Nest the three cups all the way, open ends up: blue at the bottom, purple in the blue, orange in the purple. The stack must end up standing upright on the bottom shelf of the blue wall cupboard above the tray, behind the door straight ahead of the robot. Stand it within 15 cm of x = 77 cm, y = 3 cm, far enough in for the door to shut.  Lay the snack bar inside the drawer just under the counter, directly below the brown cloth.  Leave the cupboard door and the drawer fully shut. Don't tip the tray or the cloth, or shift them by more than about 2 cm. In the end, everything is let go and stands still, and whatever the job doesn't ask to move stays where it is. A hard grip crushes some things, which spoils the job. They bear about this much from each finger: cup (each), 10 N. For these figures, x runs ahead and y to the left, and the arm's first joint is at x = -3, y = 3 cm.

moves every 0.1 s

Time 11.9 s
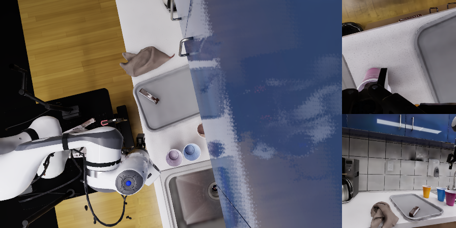C587 R471721224496599515500485599087e354633219

R497506513496498498460
R494512526491496496460
R492515533488495494460
R489518539486494492460
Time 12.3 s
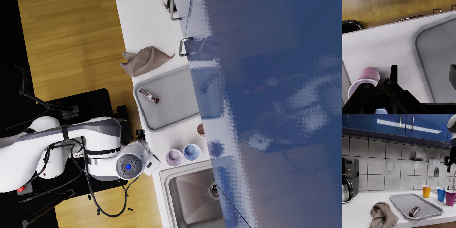C587 R470724231497600508496492600059e354633220

R487518539485494491470
R485517538485494490480
R487512526488496491490
R487513525489495491500
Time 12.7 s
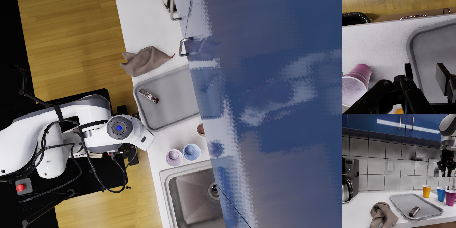C587 R467730244503600494488506599034e351633222

R488514526488495491500
R487516531487494490500
R489513525489495491500
R488514526489494491500
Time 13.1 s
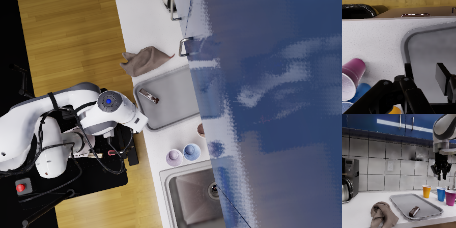C587 R463735253510598484483518597034e349634224

R488515526489493491500
R486517531488492490500
R489514525490494492500
R489516527490494492500
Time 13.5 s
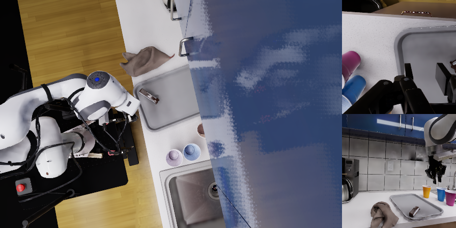C587 R459739262518595474477530593034e348634226

R490518528490493492500
R488522533489491492500
R490520528491493493500
R488521529491492494500
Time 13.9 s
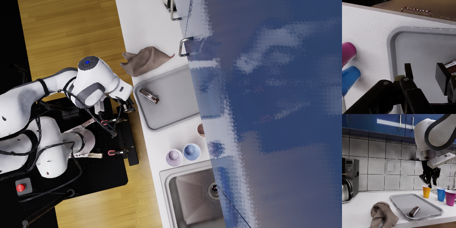C587 R455744271526590466472541587034e350634230

R488521530491491494500
R486523535490490493500
R489519530492492494500
R488520532493492495500
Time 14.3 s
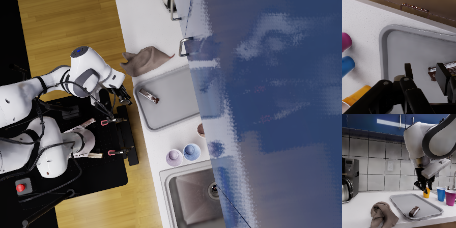C587 R449751280535585460467551579034e354633234

R488520533493491495500
R485522536492490495500
R488519530494492496500
R486520528493492497500
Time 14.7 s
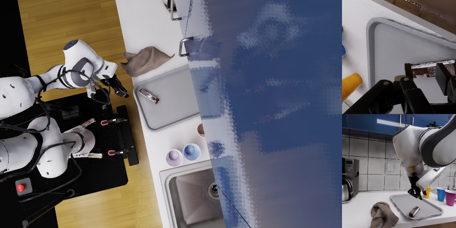C587 R444757289543580459461558572034e361632238

R486520527493491497500
R483523530492490496500
R485519526493492497500
R483521526494492498500
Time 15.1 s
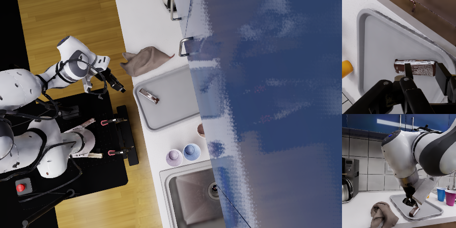C587 R438763297551575459456564563034e370632243

R482522527494491498500
R479525529494489498500
R481522525495492498500
R478524525496491499500
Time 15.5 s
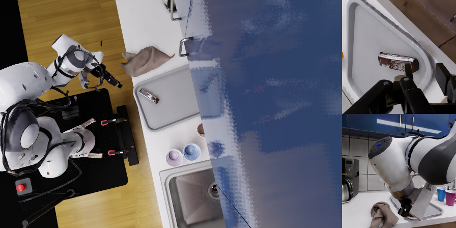C587 R432770303557572461451569554034e384634248

R476526526496490499500
R474528528495488499500
R478523523496490499500
R480525525495490498500
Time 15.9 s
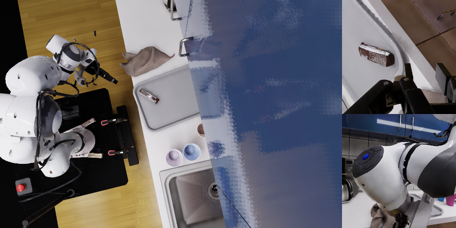C587 R424777310562570465445571544034e396639256

R482527527495489498500
R481530530494487497500
R484527524495490498500
R487529526495490497500
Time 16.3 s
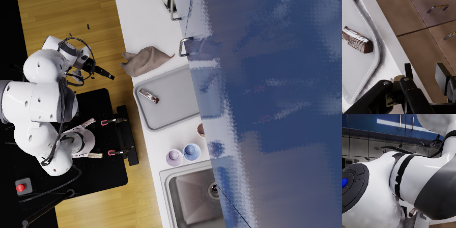C587 R417784317567568470441573533034e403647266

R490530529495489496500
R490532533494487496500
R492527527495490496500
R495528529494489496500
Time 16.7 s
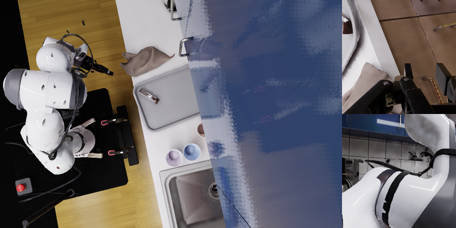C587 R413793325572565476439576522034e405656276

R500529533494488495500
R502532537493486495500
R503526530493489496500
R507527531492489495500
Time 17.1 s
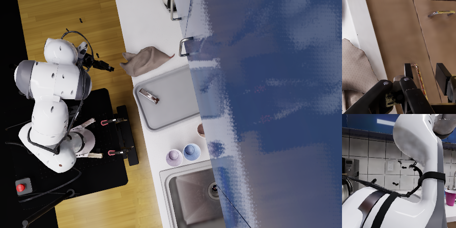C587 R413801334576562482439578512034e405666285

R513527533492488495500
R516527536492487494500
R515523530493490495500
R515520527493492495500
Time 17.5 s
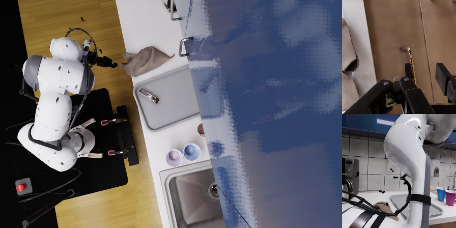C587 R416809342580559486441581500034e405674291

R515516523494493495500
R516512521495493495500
R515509518496494495500
R513507515496495496500
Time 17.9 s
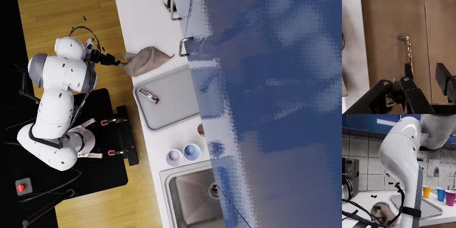C587 R419814347582556489443582494034e405680295

R511505513497496496500
R509503512497496496500
R509503511497496496500
R508503510497496496500
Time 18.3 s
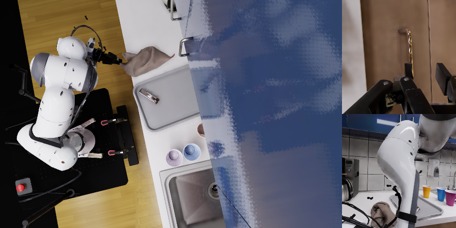C587 R421816350583555490444583492034e404683296

R509503510497496496500
R507501508497497497500
R506499506498497497500
R504498505498498497500
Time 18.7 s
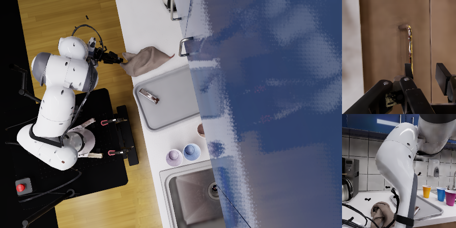C587 R422817351583554490445583490034e404684297

R504497503499498497500
R504497503499498497500
R504497503499498497500
R503497502499498498500
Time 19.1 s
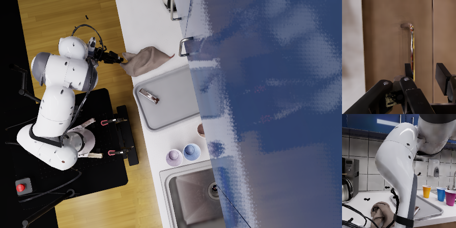C587 R423817352584553491446584489034e404684297

R502498502
hold
hold
hold
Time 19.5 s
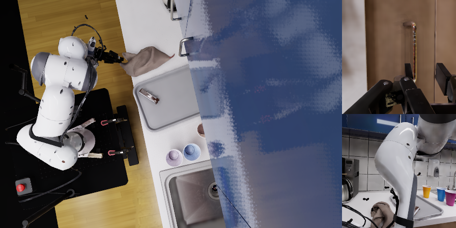C587 R424816352585552491447584488034e403685297

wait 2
R511505498
R523511497
R532517496
R536523496
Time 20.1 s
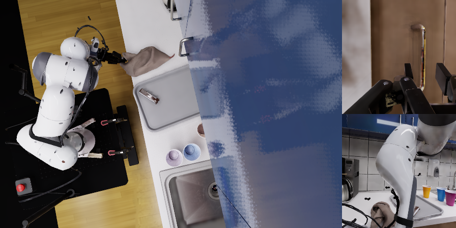C587 R430817352586549491450586487034e405685297

R531525497500501503500
R526525497500501504500
R514519499501500504500
R505514501501500504500
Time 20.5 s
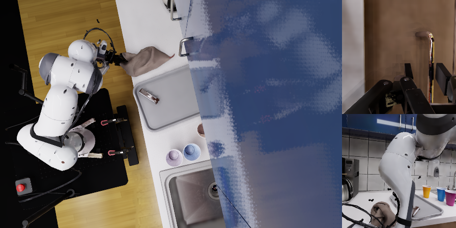C587 R439822350587549490450586487034e407689297

R499510502501500504466
R496508503501500504466
R496507503501500504469
R497505502501500504479
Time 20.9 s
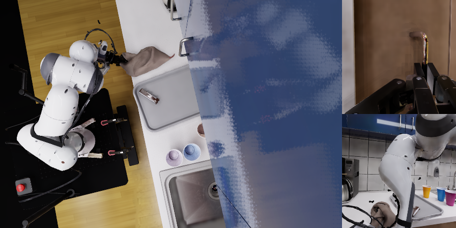C587 R438824350586550490449585487009e408690297

R500501503501500503489
R500500503501500502492
R500500503501500502492
R500500503501500502492
R500500503
R500500503
R500500503
R500500503
R486500500
R471500497
R467500496
R453500492
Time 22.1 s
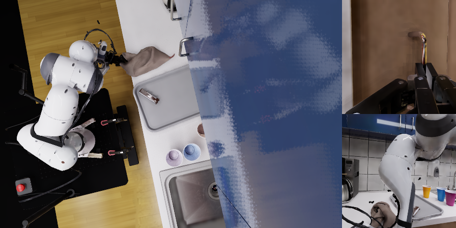C587 R437824350586550490449585487008e407690297

R441500490
R440500489
R435500489
R438500489
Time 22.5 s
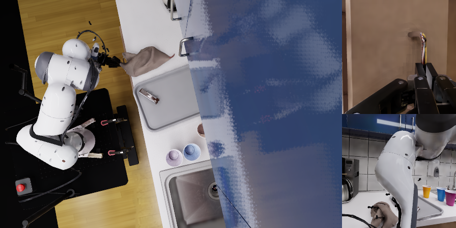C587 R424824347586550490449585487008e403689299

R443500490
R456499493
R462499494
R467499496
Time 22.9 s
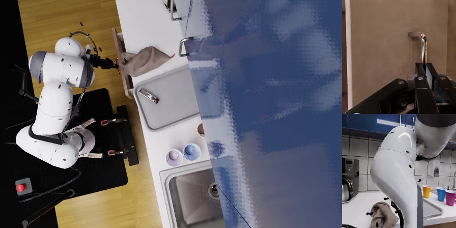C587 R414824345586551491448585487008e398689301

R470499496
R471499496
R472499497
R472499497
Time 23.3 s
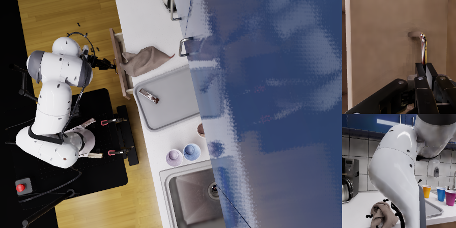C587 R410824344585551491448584487008e396689301

R473499497
R474499497
R474499497
R477499498
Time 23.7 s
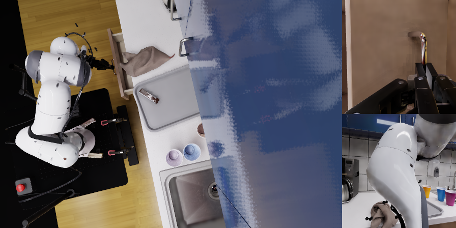C587 R407824343585551491448584487008e395689302

R479499498
R482499499
R484499499
R484499499
R484499499
R485499499
R485499499
R485499499
R485499499
R485499499
R485499499
R485499499
R485499499
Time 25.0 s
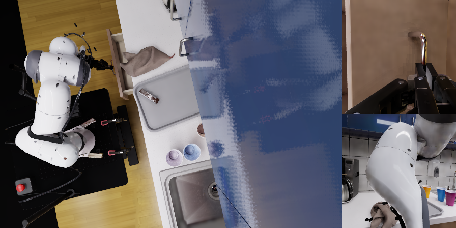C587 R406824343585551491448584487008e394689302

R485499499501500501526
R485499499501500501526
R485499499501500501526
R494499497501501500516
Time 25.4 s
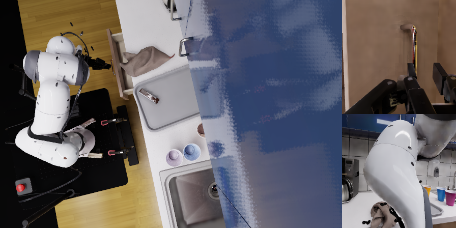C587 R401824345584553493446583487031e393689302

R505500493500503499507
R511500493499503498500
R511500494499503498500
R508500496
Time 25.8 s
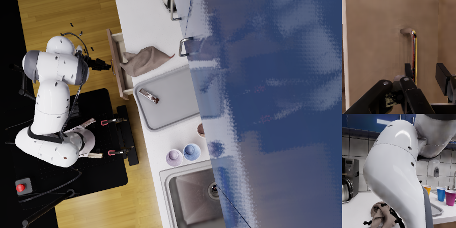C587 R402824343585552492447584488034e393689302

R504500498
hold
hold
hold
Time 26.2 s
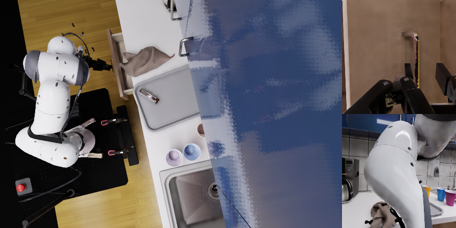C587 R403824343585552491447584488034e393689302

R488485506500497503528
R477469512500495505528
R479449521501491511525
R488431527501487515515
